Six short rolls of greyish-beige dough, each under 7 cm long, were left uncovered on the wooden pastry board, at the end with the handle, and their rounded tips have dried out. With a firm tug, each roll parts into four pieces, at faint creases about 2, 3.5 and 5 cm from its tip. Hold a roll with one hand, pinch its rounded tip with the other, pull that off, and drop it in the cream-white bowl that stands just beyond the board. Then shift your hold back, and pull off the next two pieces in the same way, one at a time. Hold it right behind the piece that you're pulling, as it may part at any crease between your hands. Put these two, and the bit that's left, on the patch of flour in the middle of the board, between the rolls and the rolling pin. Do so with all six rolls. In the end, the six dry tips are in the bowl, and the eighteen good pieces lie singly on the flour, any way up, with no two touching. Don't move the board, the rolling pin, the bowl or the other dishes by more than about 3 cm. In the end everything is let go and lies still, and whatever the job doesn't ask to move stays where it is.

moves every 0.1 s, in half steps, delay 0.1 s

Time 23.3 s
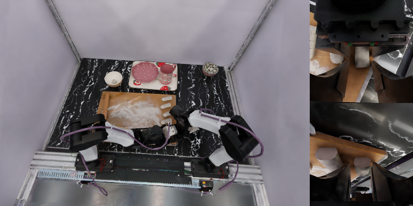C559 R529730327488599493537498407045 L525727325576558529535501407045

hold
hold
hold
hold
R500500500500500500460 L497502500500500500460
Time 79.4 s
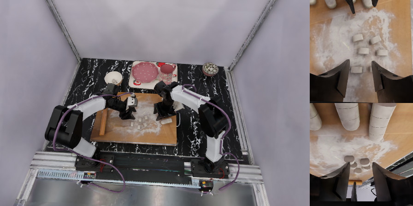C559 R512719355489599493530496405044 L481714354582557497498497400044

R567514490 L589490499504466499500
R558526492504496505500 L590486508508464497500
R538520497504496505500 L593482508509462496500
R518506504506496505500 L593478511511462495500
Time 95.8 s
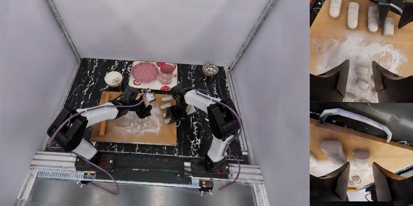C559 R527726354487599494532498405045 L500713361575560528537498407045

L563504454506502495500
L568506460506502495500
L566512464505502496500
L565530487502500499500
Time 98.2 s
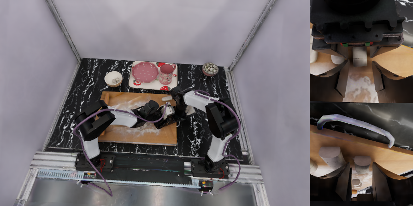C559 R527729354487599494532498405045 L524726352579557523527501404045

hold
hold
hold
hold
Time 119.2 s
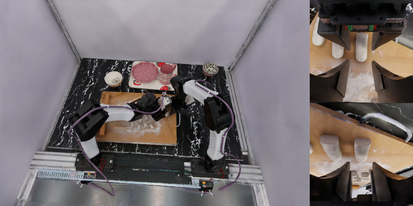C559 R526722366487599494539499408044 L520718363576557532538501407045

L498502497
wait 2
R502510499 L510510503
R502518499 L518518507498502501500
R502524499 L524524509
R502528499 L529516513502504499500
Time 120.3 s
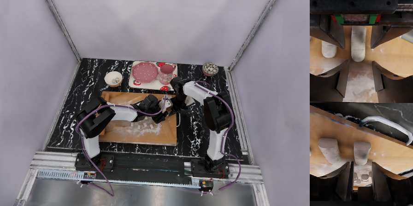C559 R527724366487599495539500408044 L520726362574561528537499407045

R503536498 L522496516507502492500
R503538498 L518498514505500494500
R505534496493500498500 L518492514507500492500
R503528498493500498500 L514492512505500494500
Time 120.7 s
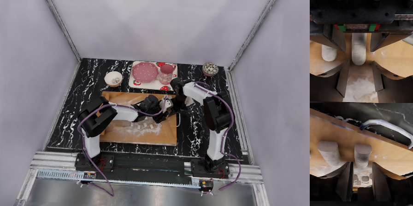C559 R527726366487599495539501408044 L521727362575560529536499407045

R502524496493500498500 L513494511505500496500
R502520496 L512494509
R502520496 L509494508
R502518496 L509494508
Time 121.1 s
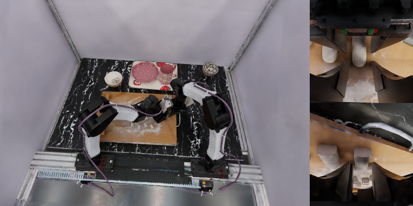C559 R527727366487599494538500408044 L522727363576559529536500407045

R500516497 L508494507
R502510499 L506494505
L504494505
L504494505
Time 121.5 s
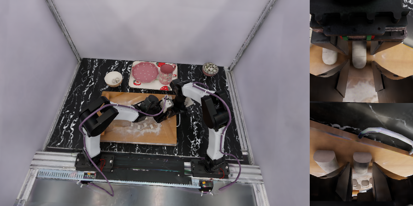C559 R527729366488599493538498408044 L523727363576558529536500407045

L501494504
L501496504
hold
hold
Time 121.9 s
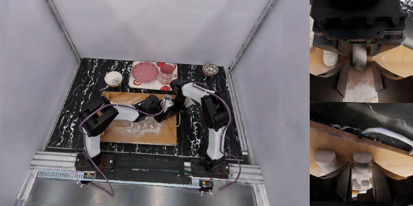C559 R527729366488599493538498408044 L523726364576557530536500407045

hold
R498498501501498502460 L498500501500500500460
R500498500501500502460 L498500501500500500460
R498498501501500502467 L498500501500500500468
R500500500502500499483 L499500498500500500485
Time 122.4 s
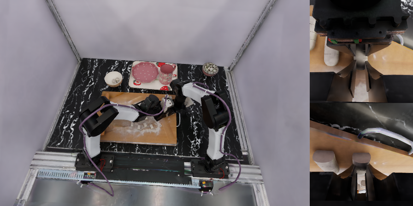C559 R527729366488599492539498408018 L523726364576557530536501407017

R500500500500500500483 L499500498500500500485
R500500500500500500483 L499500498500500500485
R510486503 L478480491
R518476507 L458460484
R524472509 L433448473
R529472516 L416442463
R549482526509502488490 L404442461
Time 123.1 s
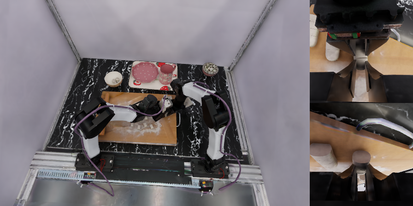C559 R524726364479597488541497409018 L520723362576557531536502407017

R565500531512504476490 L397452464494502502490
R579522534514506465490 L387462464491502504490
R596540536513508453490 L381472463489502508490
R571532522507506465490 L395478493490496507490
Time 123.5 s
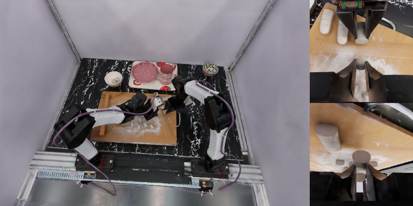C559 R525722367476597491540502408018 L507712360577554533537503407017

R530520500501500482490 L414494511490494507490
R508512491497496490490 L417512526487492509490
R488510484496496495490 L421512538486490508490
R472506479 L430496547491490504490
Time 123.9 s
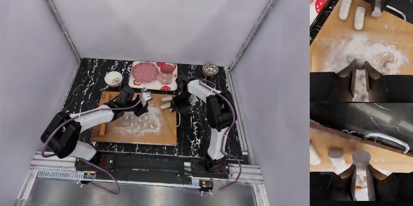C559 R532725369487599495537500407018 L492709365573557537544502410017

R458502476 L439484555494490502490
R468498484 L441484558496490501490
R481498491 L440494554492490503490
R493498498498508501490 L439496552491488502490
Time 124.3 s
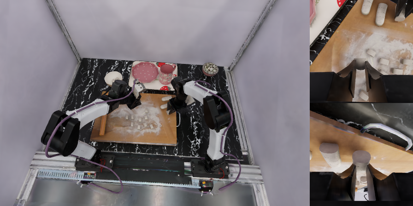C559 R528725367487599494541499409018 L484706375570557543551502414017

R497498500498508501490 L440494554491488502490
R497498500498506501490 L439492555493488500490
R496498498 L440492557493488500490
R496498498 L440494557493488500490
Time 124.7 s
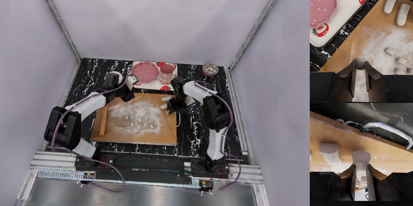C559 R528725367488599494539499408018 L473703388564559550560502420017

R496498498 L441494555493488500490
R496498498 L440494554493488500490
R498498497 L439494555493488500490
L439496555493488500490
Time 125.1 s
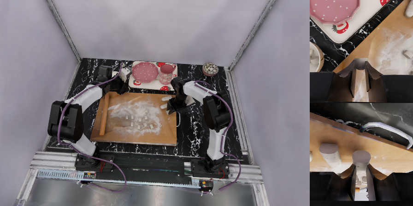C559 R528725367488599493538499408018 L463701399559559555567502426017

L440498557492488499490
L439502555492488499490
R498496501 L439504555492488499490
L439504555492486499490
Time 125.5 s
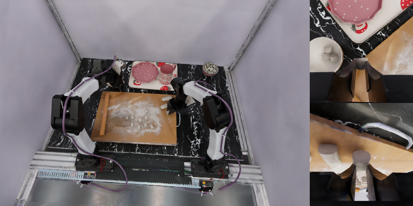C559 R528725366488599493538498408018 L455700409554560559573502431017

L440504557492486499490
L438504558492486499490
L435506557492484499490
R498504501 L438526551492488499490
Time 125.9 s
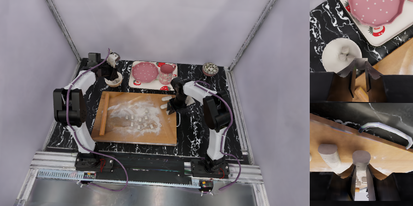C559 R528725366488599493538498408018 L445699421548561563578502438017

R498510501 L445540540492492499490
R498514501 L455550530492494499490
R498516501 L467544522493498500490
R500516503 L479536513
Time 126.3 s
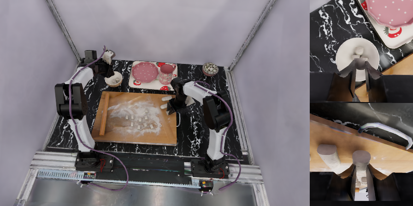C559 R528726366488599493538498408018 L437706428545563563581500442017

R498516504 L488526507
R498516504 L491522502
R500516503 L491524502
R500516503 L492530499
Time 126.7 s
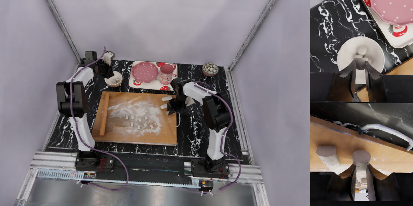C559 R528727366488599493538499408018 L437707429545563563581501441017

R500516503 L492538496
R500516503 L492542493
R500516503 L493542490
R500516503 L493534490
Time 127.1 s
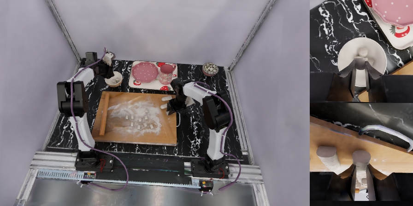C559 R527727366487599494538499408018 L437710430545563564581502441017

R500516503 L493526490
R501516502 L492520493
R500514500 L492520493
R500508500 L493522490
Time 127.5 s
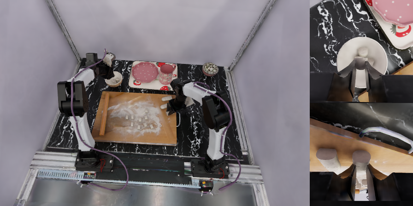C559 R527728366488599494538499408018 L437711430545563564581502441017

L494520492
L498514491
L502504496
L503498498
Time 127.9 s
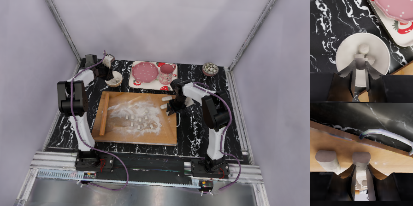C559 R527729366488599493538499408018 L435714429545564563581500442017

L503496500
L501496502
hold
hold
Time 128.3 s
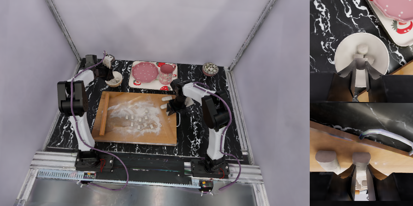C559 R527729366488599493538499408018 L436714428546563562581500441017

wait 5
R500500500500500500528 L500498500502498499530
R500500500500500500528 L500498500502498499530
R500500500500500500525 L500498500500500500526
hold
hold
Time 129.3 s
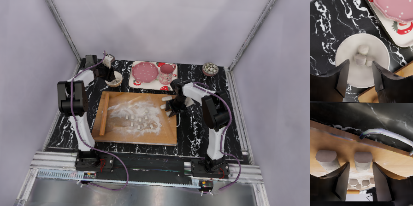C559 R527729367487599494538499408045 L436714429546563563581500441045

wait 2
R515488507 L505470494
R528478511499498498500 L507440490
R528478511 L523426473499502498500
R521478512 L536408464504504499500
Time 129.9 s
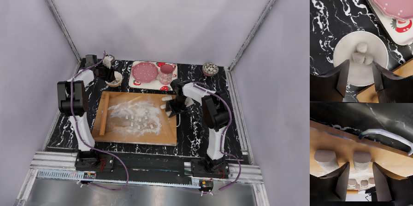C559 R528729366488599492540498408045 L436714427546565561581498441045

R513480515 L552418446507508500500
R507482512 L566444431506512498500
R505482514 L577480419500516497500
R505484514 L576500422498516497500
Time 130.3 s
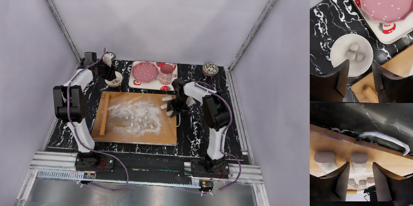C559 R529728366488599491541497409045 L443703418549563560578500437045

R505486514 L574498428502514496500
R506490508 L573486434508514497500
R502494503 L578480440509514496500
R501496502 L581480448512514496500
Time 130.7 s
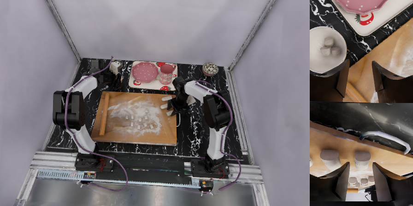C559 R530727367488599492540498408045 L452706407553565555573497432045

R498496501 L580486454510514497500
L582496452508512497500
L580498454508512497500
L577498456508510497500
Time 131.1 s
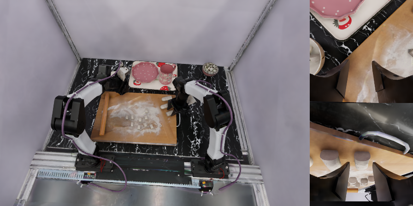C559 R530726367488599492540497408045 L464706398560563550566497425045

L575498457509510498500
L575496457509508498500
L575498457509508498500
L575498457509508498500
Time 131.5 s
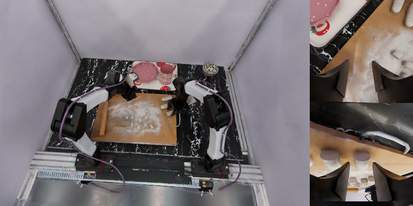C559 R530726367488599492540497408045 L478709388565562544558497419045

L576498459510506497500
L575498460509506496500
L575498457509506496500
L575496460509506496500
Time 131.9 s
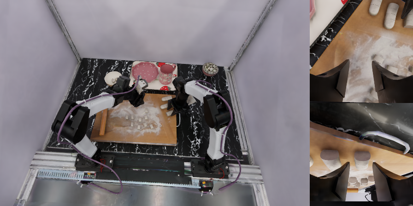C559 R530726367488599492540498408045 L490712379568562539551497414045

L575496460509506496500
L576496459509506496500
L576500459509506496500
L576504459508506497500
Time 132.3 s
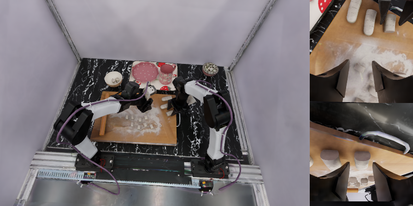C559 R530726367488599492540498408045 L500712372572560535545498411045

L577510463505506496500
L580518466503506498500
L580522471503506498500
L581522492505502496500
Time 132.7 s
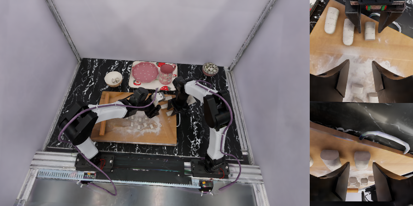C559 R530726367488599492540498408045 L512716362574560528537498407045

L579516516508500494500
L575508534510498493500
L564504537510496493500
L552496526510496493500
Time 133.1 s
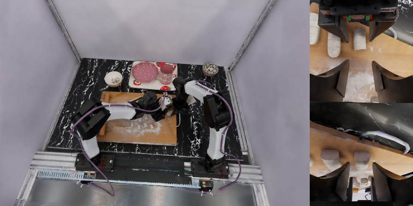C559 R530726367488599492540498408045 L520721362575561526535498406045

R500504500 L540498520510496493500
R500508500 L529500516508496494500
R500512500 L523506515508496494500
R500516500 L522506513506496495500
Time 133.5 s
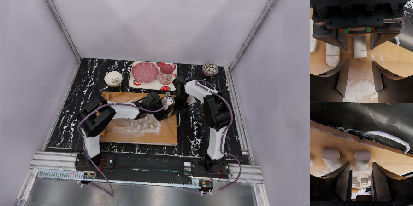C559 R530726368488599493540498408045 L524723364575560527534499406045

R500518497 L521506512506496495500
R502520496 L520510510506496495500
R502524493 L519512509505496496500
R503524490 L516510508505496496500
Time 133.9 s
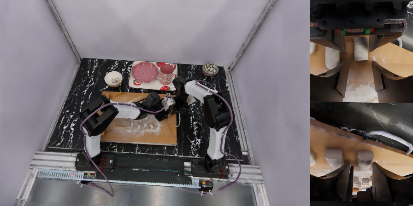C559 R530726369487599494540500408045 L525725365576559527534499406045

R504524489 L514504505505496496500
R505524486 L514500505505496496500
R507524485493500498500 L512500503503496498500
R505524484493500498500 L510502503
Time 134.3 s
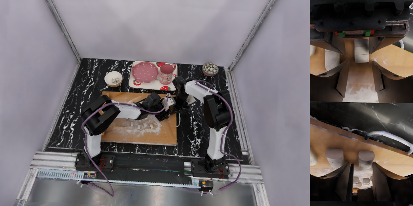C559 R529726369487599495540501408045 L525726365576558528534500406045

R507524485493500498500 L510502503
R505522486493500498500 L508502501
R504516492 L507500502
R501512494 L504498505
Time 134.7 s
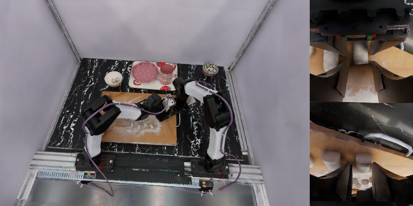C559 R530728368487599494540500408045 L526727365576558529536500407045

R502512496 L502496503
R502512496 L502496503
R502510496
R500504497
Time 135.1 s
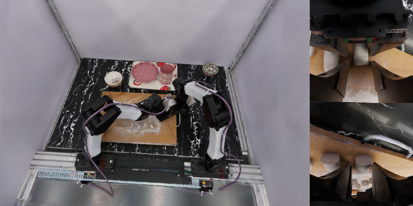C559 R530729368487599493540499408045 L526727365576558530536500407045

hold
hold
hold
R500498500501500502460 L501498502502500499460
R500498500501500502460 L500498500500500500460
